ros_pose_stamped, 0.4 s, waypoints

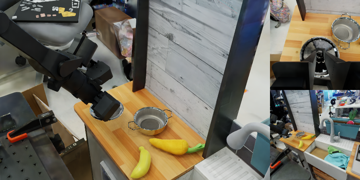R 526 226 70, 57 8 -82, 13 -99 0, 13. Camera 255 -375 637, 41 67 -62, 85 -53 0
pose: {position: {x: 0.5262, y: 0.2258, z: 0.0699}, orientation: {x: -0.951, y: -0.064, z: -0.301, w: 0.020}}
gripper: {position: 0.0134}

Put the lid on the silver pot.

pose: {position: {x: 0.5857, y: 0.1766, z: 0.0804}, orientation: {x: -0.949, y: -0.063, z: -0.309, w: 0.020}}
gripper: {position: 0.0061}
